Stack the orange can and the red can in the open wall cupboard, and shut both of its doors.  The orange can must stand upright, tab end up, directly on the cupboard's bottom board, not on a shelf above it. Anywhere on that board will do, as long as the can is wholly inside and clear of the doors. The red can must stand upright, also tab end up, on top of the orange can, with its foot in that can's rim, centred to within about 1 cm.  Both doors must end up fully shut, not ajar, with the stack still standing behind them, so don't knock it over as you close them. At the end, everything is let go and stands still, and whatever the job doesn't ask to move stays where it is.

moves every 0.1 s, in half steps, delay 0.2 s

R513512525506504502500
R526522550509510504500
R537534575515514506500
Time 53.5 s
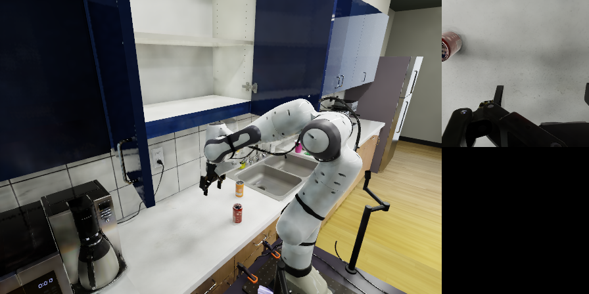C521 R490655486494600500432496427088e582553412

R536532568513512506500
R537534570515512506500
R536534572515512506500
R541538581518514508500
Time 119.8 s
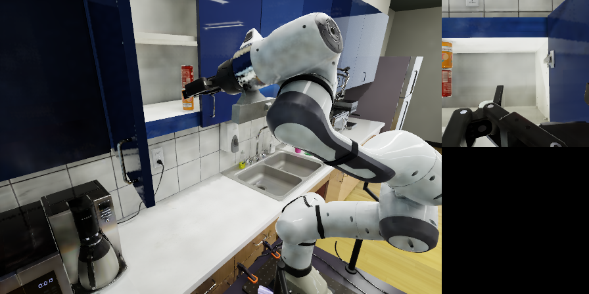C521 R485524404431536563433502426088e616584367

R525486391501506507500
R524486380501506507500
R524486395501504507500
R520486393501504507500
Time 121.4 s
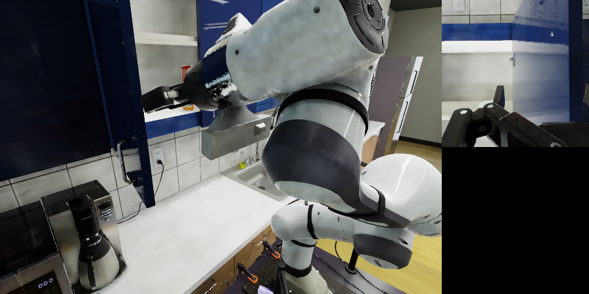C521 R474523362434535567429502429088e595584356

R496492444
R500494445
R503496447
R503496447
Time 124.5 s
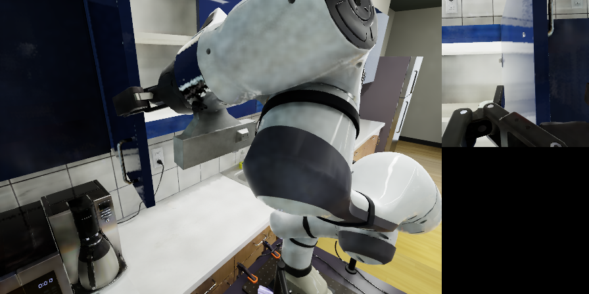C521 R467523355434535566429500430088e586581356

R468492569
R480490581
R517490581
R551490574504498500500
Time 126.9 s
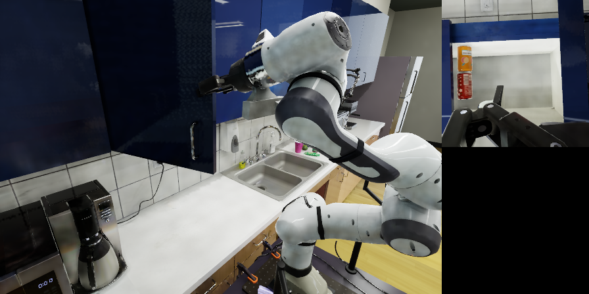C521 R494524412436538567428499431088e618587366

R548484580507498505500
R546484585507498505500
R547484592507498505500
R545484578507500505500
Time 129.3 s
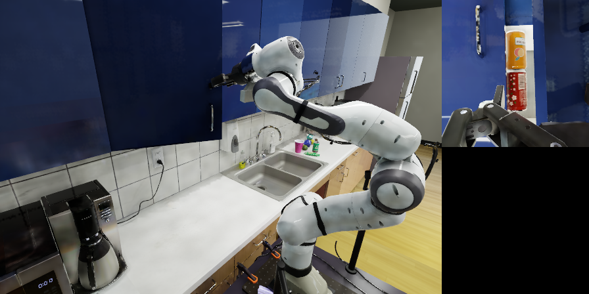C521 R496527481436537567428500431088e617573382

R496456590507502505500
R493456593505502504500
R488454599507502505500
R495454587506502507500
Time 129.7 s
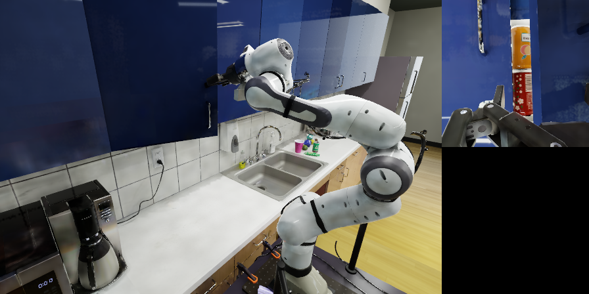C521 R491528491436537567428500431088e613568388

R491454592506502507500
R490452594507502505500
R489450596507504505500
R495450587507504505500
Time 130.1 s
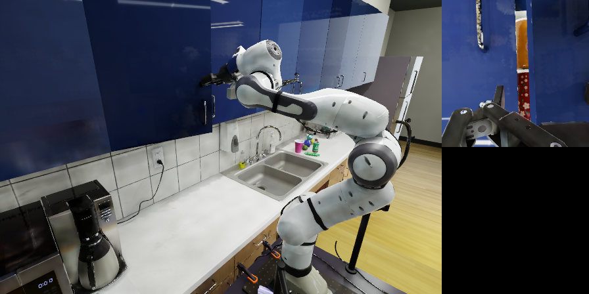C521 R485528501435538566428500430088e607563393

R497450582506504507500
R504450571506504507500
R513448562506502507500
R518448555506502507500
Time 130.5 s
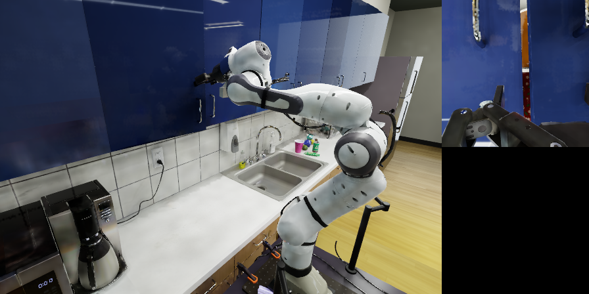C521 R478528510436538566428500430088e600558399

R523448549506502507500
R528448542506504507500
R529448539508504508500
R530450537508504508500
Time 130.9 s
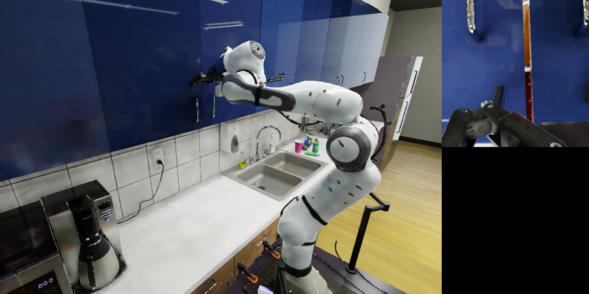C521 R474528514436538566428500430088e597556403

R530450537506504507500
R528450542506504507500
R524450545506504507500
R521450548505504509500
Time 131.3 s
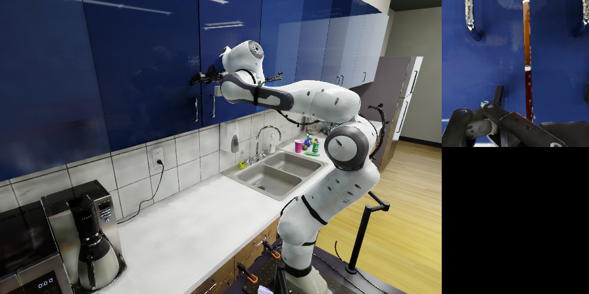C521 R474528515436538566428500430088e596556404

R521450546505504509500
R521450546505504509500
R521452546505504509500
R521452546505504509500
R521452546505504509500
R521452546505504509500
R521452546505504509500
R521452546505504509500
R543442527505504509500
R562434507505504509500
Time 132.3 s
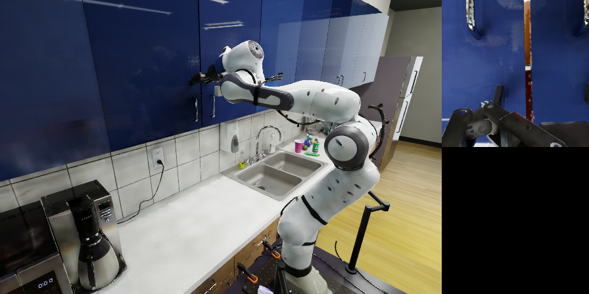C521 R474528515435538566429501430088e596556404

R579428493505504509500
R581434489503504508500
R589442480501504507500
R590450478502504505500
R586454478500504504500
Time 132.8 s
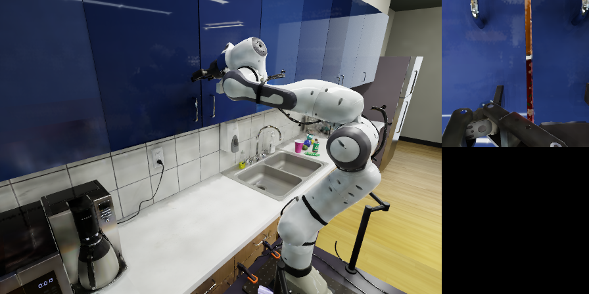C521 R476524513435536567429501430088e597557403

R582460481
R577466483
R571470487
R568472490
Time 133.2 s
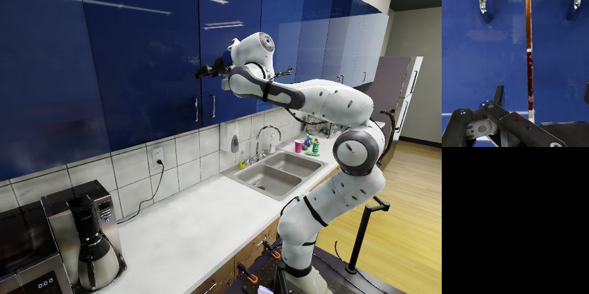C521 R481520509435536567428501430088e601558400

R567474492
R567474492
R567474492
R563476495
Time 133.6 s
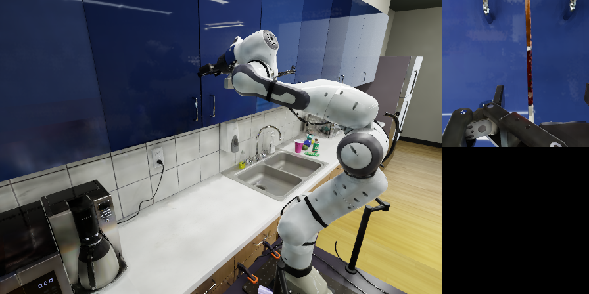C521 R484519507435536567428500430088e603559399

R558476497
R554478501
R553480503
R552480505
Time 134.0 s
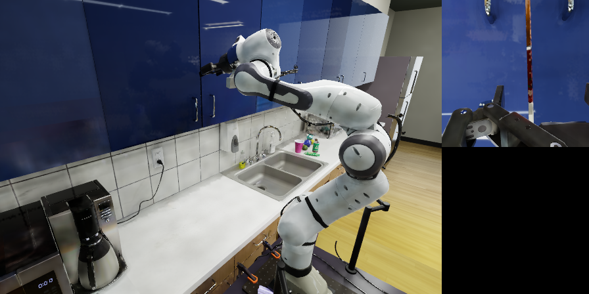C521 R485518506435536567428500430088e604560398

R552478505
R549480503
R538486503
R518494503
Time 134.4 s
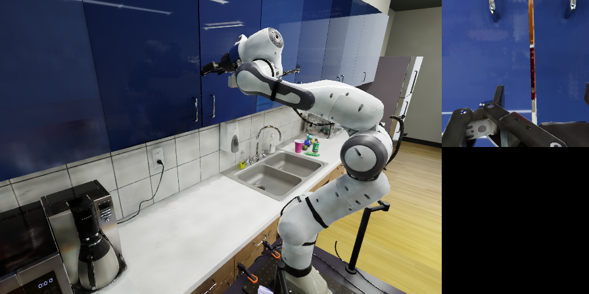C521 R488517506435535568428500431088e605560397

R503502503
R494504504
R491504505
R492500503
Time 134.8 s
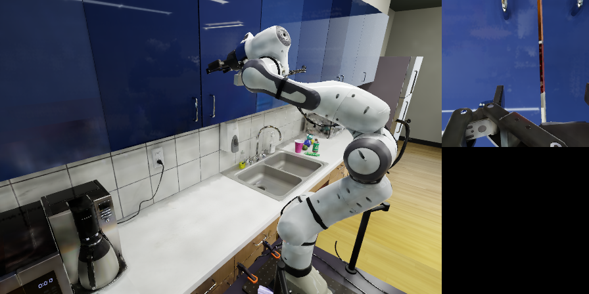C521 R493515506435534568427500431088e606562396

R494496504
R495496502
R495494502
R497494501
